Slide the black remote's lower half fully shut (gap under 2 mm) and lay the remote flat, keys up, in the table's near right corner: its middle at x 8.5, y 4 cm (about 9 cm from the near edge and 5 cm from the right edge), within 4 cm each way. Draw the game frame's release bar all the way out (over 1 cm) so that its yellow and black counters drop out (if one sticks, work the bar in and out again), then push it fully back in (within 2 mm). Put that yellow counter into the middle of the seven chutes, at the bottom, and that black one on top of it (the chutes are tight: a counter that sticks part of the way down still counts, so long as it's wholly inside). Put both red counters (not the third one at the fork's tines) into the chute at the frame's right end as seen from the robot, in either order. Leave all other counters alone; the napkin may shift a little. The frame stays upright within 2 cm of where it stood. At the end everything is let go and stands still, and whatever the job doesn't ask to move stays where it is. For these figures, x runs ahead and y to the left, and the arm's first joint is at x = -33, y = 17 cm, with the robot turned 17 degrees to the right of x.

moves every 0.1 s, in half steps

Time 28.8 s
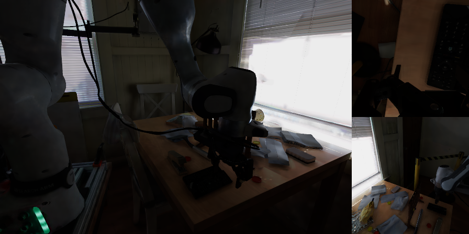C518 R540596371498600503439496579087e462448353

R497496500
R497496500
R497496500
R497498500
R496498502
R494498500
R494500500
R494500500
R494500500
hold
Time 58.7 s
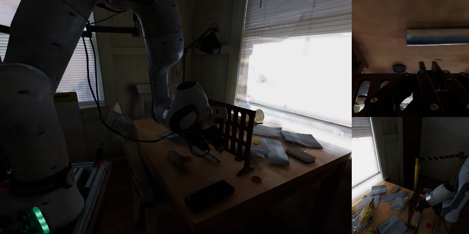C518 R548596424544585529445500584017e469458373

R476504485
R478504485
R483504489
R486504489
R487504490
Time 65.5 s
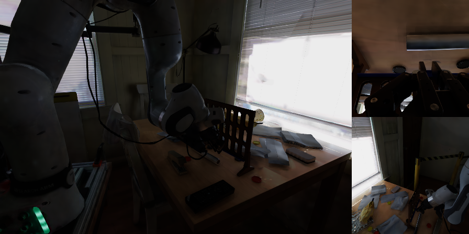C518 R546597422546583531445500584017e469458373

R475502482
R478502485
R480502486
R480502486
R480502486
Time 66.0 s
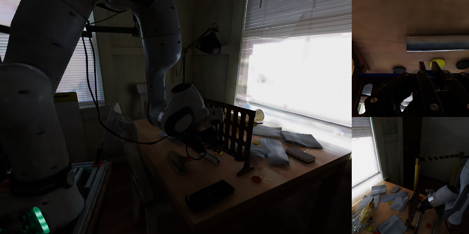C518 R545597422546583531445500584017e469458373

R480502486
R480502486
R480502486
R480502486
R480502486
R480502486
R480502486
R484504488
R487506490
R490508493
R494510494
R499510499499500501490
R504510501
R507512504
R513512507500500500490
R510512507
R507512504
R506512503
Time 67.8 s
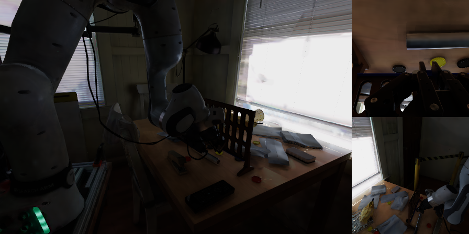C518 R547597423547583531445500584017e469459373

R503512500
R503512500
R500512500
R500512500
R500512500
R500512500
R500512500
R500512500
R500512500
R500512500
R504512501
R507512504
R510512507500500500490
R514512508
R510512507
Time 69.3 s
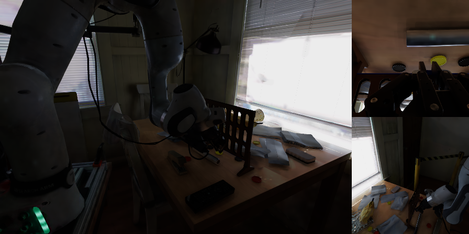C518 R548596424547583531445500584017e470459373

R507514504
R506514503
R506512503
R506514503
R506514503
R506514503
R506512503
R506512503
R506512503
R506512503
R506514503
R506512503
R506512503500500500514
R506512503500500500513
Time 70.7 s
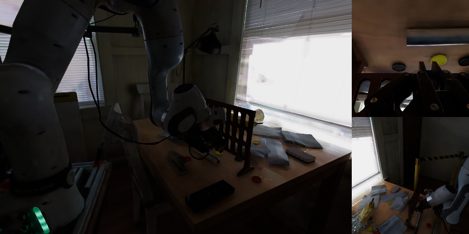C518 R548597424547583531445500584021e470460373

R506512503500500500512
R509502505
R514488508
R513480507
R507482504
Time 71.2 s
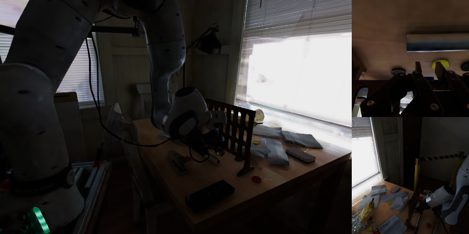C518 R549600424546583531445500584029e472462374

R501486501
R496490499
R494492497
R494492497
R468458481496504504500
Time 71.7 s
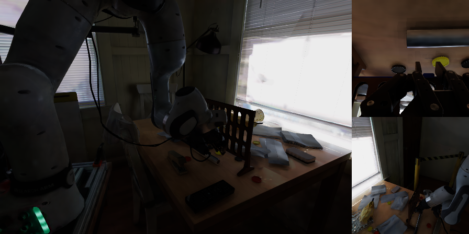C518 R550599425547582531445500584029e470460374

R442422465493508510500
R443380468489506514507
R447350477488504519507
R459332491486502520510
R466328495488500522505
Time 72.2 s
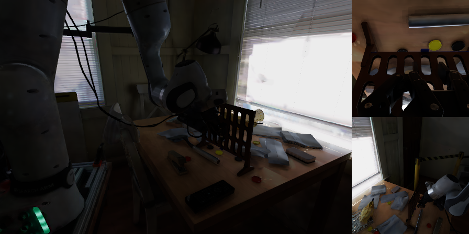C518 R546577422542587525447501585040e453446366

R467334499488500522507
R472342506491500521500
R483346512489500523500
R495348514488500522500
R524366536485500524500
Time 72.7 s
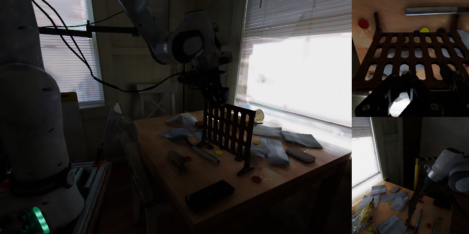C518 R543547423531593520446500584045e436437354

R550384558484500526500
R568432573481500526500
R582476586482500527500
R589514592482498527500
R573530577485498522500
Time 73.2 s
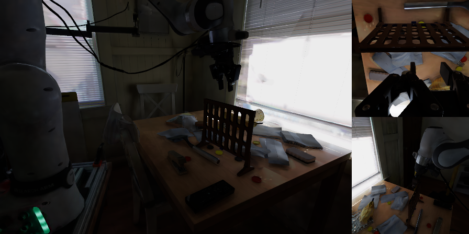C518 R552532431517598511447500585045e442440361

R564556572484496526500
R553572566481496532500
R545570560482496530500
R540584551482496530500
R531596543481496532500
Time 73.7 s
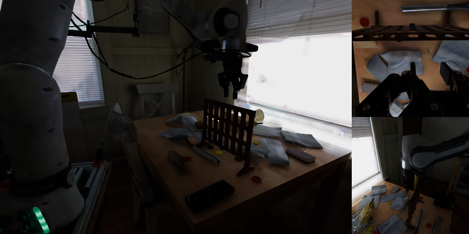C518 R558543437502600499447502585045e457452375

R522602538482496533500
R515608534482496533500
R508610529485496533500
R504610525485496533500
R504586525489496526500
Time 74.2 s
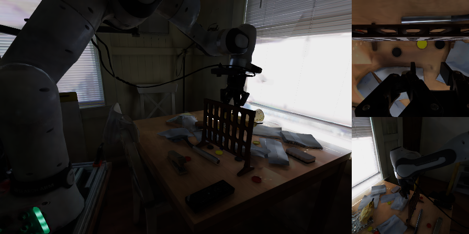C518 R559560438484598486446503584045e470468385

R499584521491498524500
R492588517491498524500
R485596513491498527500
R488582516494498521500
R485586513495498520500
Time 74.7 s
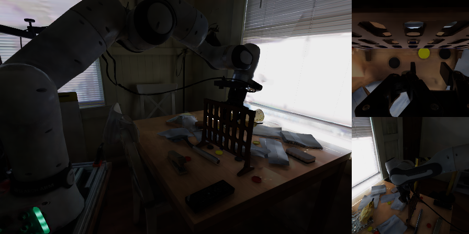C518 R558575437472594479446503584045e478482390

R482590510495498520500
R476592508494498521500
R478580509496498518500
R479574510498500517500
R479566510499500516500
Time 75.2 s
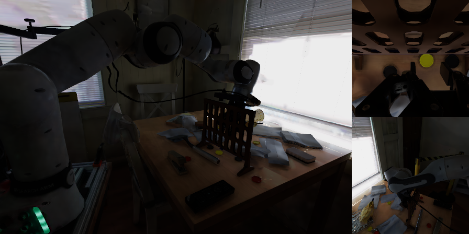C518 R555588435465590474445503584045e482494392

R480558509500500514500
R480552509500500511500
R480544509502500510500
R481538512502500510500
R481534512502500510500
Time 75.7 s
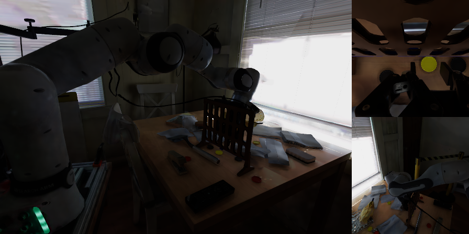C518 R553594434462588472445503584045e483500392

R482532513502500510500
R481534512502500510500
R481534512502500510500
R482530510503500508500
R483524512503500508500
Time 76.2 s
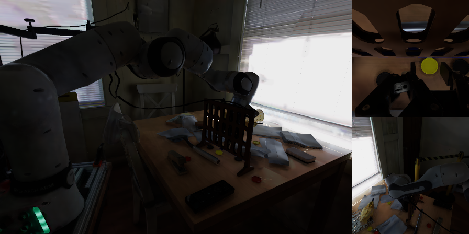C518 R552597434461587471445503584045e484502392

R485518513503500508500
R486516515504500507500
R486514515504500507500
R485516513503500506500
R488514510503500506500
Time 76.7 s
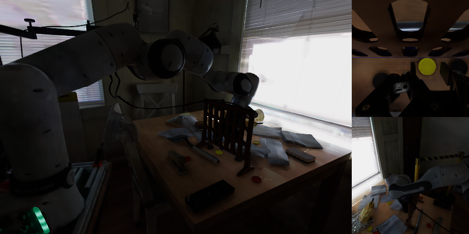C518 R551599435459587472445501584045e484504392

R492510506
R497504503
hold
hold
hold
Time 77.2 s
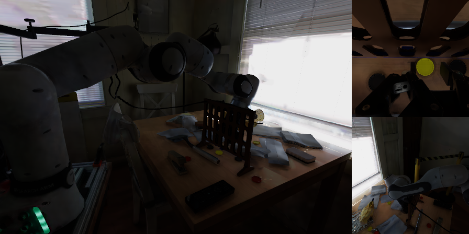C518 R551600435458586473445500584045e484505392

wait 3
R497510497
R493518496497500503500
R491522495
R493524496
R497520497
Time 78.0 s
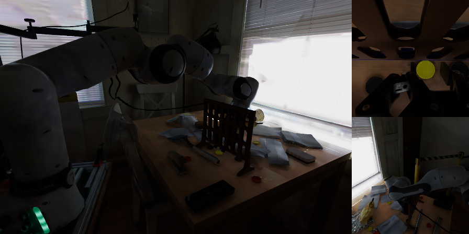C518 R549602435456585472445500584045e485507392

R500518500
R503518500
R504520501
R506516503e501518501
R507512504e501516501
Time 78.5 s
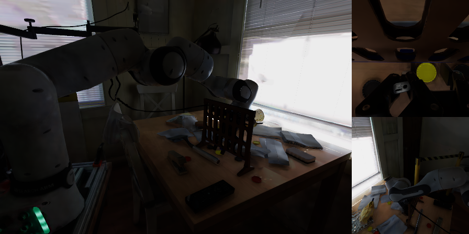C518 R548604434455585471445500584045e485508392

R509508503e501514501
R509506503e501514501
R510506501e501512501
R510506501e501512501
R508506500e501512501
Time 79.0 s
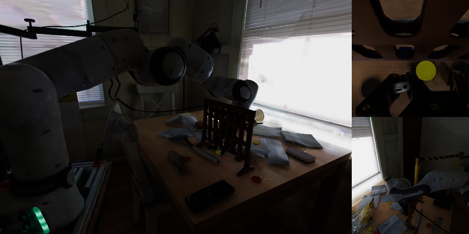C518 R549605435456585472446499584045e485508392

R504504498e501512501
R503504500e501512501
Re501512501
hold
hold
R499500501497498500474
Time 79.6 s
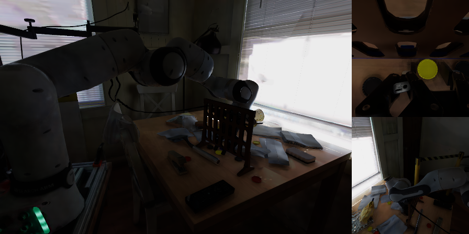C518 R550605435457586472446500584043e485508392

R500500500497498500474
R497502500497498500478
R496502499499500501488
R496502496497500503489
R496502496497500503489
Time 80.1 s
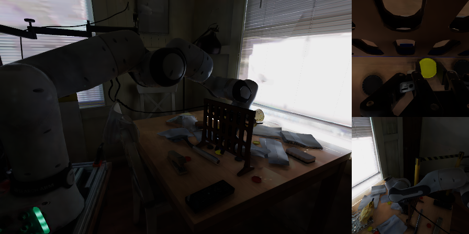C518 R550605435457586472445500583031e485509393

R496502496
R498502496
R498502496
R498502496
R498502496
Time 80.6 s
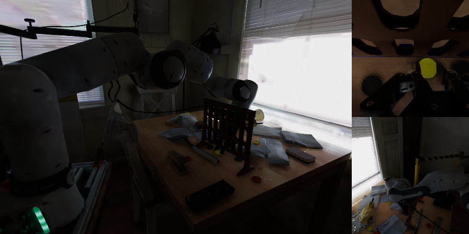C518 R550605435457585471445500583031e485511393

R498502496
R498502496
R498502496
R498502496
R498502496
R500502497
R500502497
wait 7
R511456505503500494490
R523412514507500490490
R536368523512502481490
R545330531519502474490
